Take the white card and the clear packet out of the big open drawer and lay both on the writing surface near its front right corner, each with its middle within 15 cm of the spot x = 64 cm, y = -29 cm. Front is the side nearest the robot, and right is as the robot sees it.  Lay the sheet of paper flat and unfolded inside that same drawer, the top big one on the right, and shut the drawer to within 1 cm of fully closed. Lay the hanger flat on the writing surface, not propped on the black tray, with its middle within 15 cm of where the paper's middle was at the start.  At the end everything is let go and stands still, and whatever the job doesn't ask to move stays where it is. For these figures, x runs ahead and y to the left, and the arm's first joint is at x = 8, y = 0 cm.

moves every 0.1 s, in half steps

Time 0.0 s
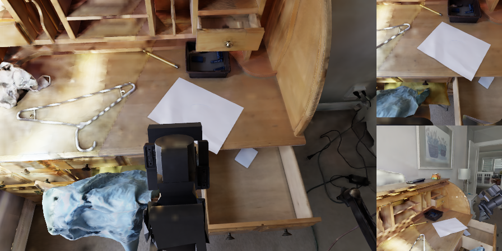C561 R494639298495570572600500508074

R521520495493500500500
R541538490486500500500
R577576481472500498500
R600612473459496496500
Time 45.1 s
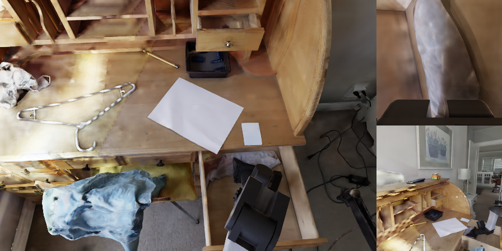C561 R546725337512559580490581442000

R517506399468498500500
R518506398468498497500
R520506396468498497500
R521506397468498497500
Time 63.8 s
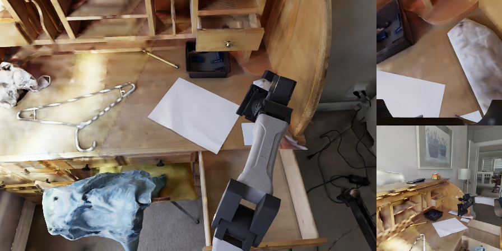C561 R544678360494574567588537468048

R384416494483578562500
R391414494482582556495
R394416494483582552495
R401428494482584546500
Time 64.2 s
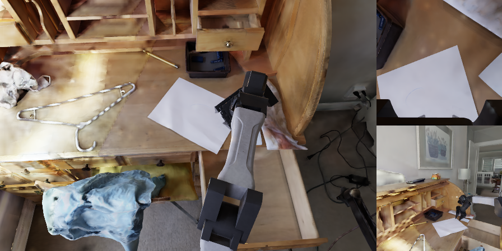C561 R524677356494585553556546431042

R405438492481586541500
R416446490479588534500
R422450489479588529500
R431450490482590522500
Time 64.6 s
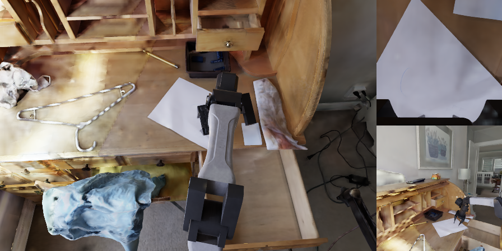C561 R508680350497594533516533407042

R436450489484590516500
R444450485486592510496
R450448484489592505500
R466446489497580500500
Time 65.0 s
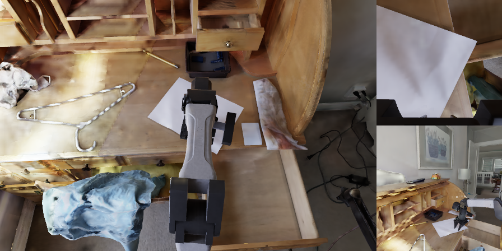C561 R497684343504599514476514404037

R478442497502568497500
R495438507510546497500
R504436515515528496500
R508434520518514498500
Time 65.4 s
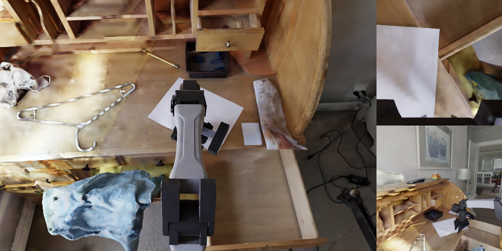C561 R495685341509599507456510411037

R506434516518508498500
R501434516517504500500
R501434516517504500500
R501440516517502500500
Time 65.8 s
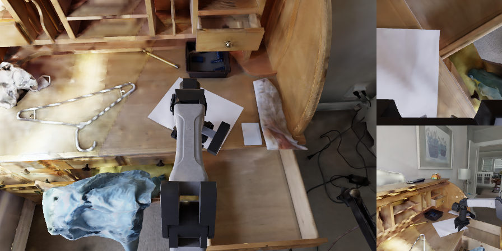C561 R496680342510599510454514413037

R501456513513500499500
R500480507507500500500
hold
R499506502
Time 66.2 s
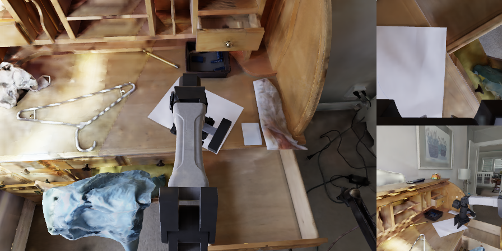C561 R496675343510598515453518413037

R500506500
R500506500
R500506500
R500506500
R498506499
R500506500
R498506499
R498506499
R498508499497498500500
R498512499496498502500
R497516500493498503500
R496522502492498504500
R494526508492498504500
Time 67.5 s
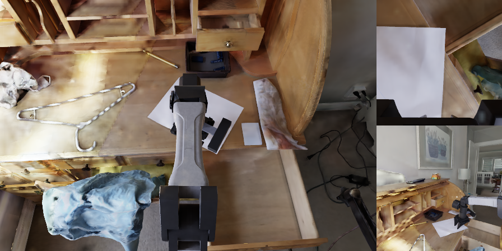C561 R496677343510599513453516413037

R494530508491498506500
R494528508491498506500
R494526508493496507500
R496526509493496507500
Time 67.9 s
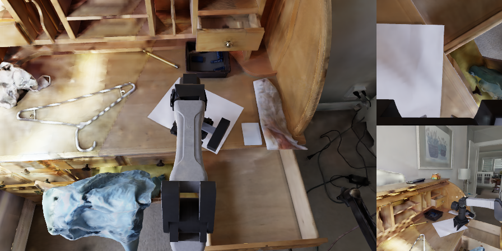C561 R495680344508599509453512412037

R494524508493496507500
R493526507493496507500
R493528507493496507500
R495532507494496505500
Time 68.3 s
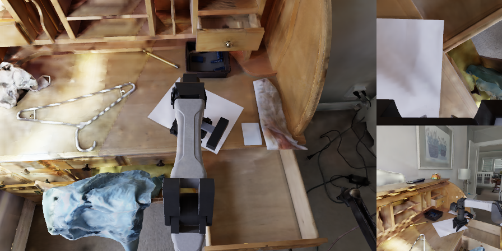C561 R494683345505600505454507412037

R495538507494496505500
R497542505497496505500
R498546503497496505500
R498542496495496504500
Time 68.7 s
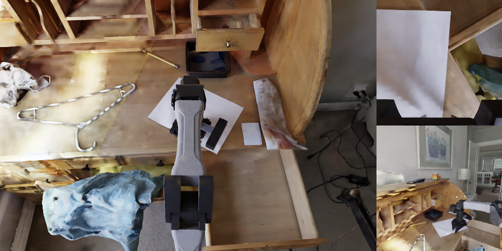C561 R493687346504600506454507411037

R498538489493496503500
R500530490493498503500
R500520490494498501500
R501520491494498501500
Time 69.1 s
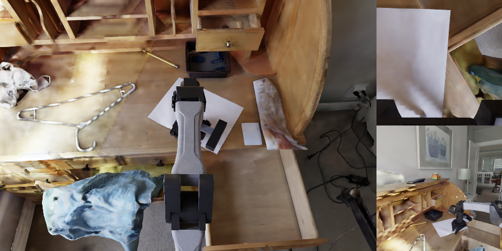C561 R493689346504600505455507411037

R501520491494498501500
R501520491494498501500
R501520491494498501500
R500520490494498501500
R501520491494498501500
R501520491494498501500
R501520491494498501500
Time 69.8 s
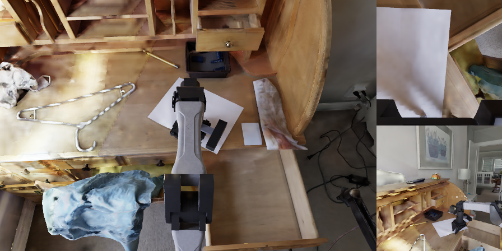C561 R493689346503600506455507411037

R501520491494500501500
R501520491494500501500
R501520491494500501500
R500510493494500501500
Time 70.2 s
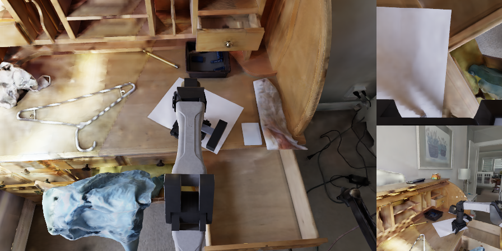C561 R493689346503600506455507411037

R500500493493500500500
R501490496
R501478508
R506482509
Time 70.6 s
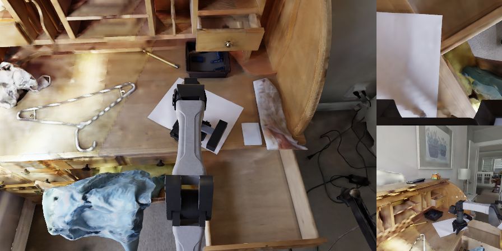C561 R493688344503600500455501411037

R511488505508500499500
R511498498
R509502494
R509510494
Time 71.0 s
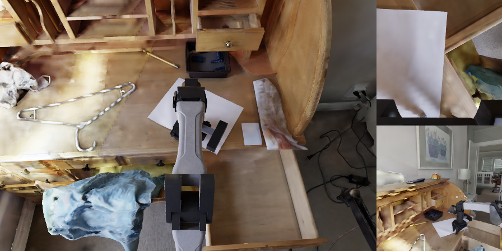C561 R493689345502600504455504411037

R509520494
R509518494
R509518494
R509520494
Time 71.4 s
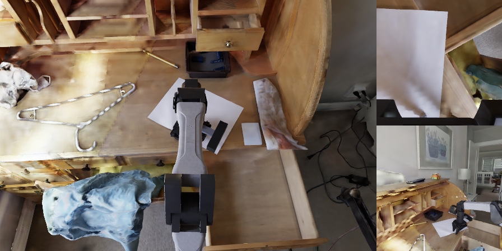C561 R493689345502600505455505411037

R509520494
R509520494
R509520494
R509518494
R509520494
R509518494
R509520494
R509520494
R509520494
R509518494
R511502495
R510486497
R510486503
R510486514
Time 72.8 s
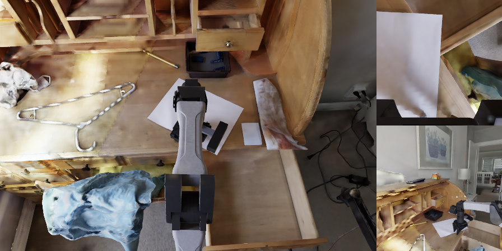C561 R493688343502600501455502411037

R510488514
R510490510
R510490510
R510490510
R510490510
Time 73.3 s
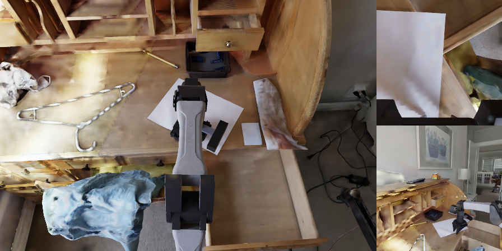C561 R493688344502600502455503411037

R510494507
R508500503
R506504499
R501504498
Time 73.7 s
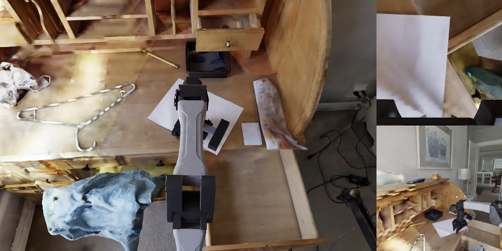C561 R494687345503600503455504411037

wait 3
R498506499
R498514499
R500522497
R499526492
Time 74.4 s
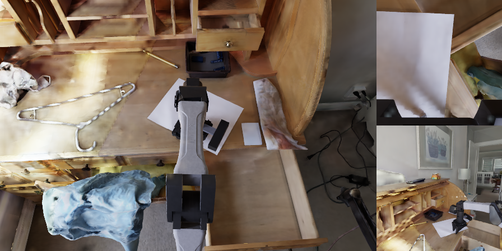C561 R494689346503600504455505411037

R500518490
R500518490
R500518490
R500518490
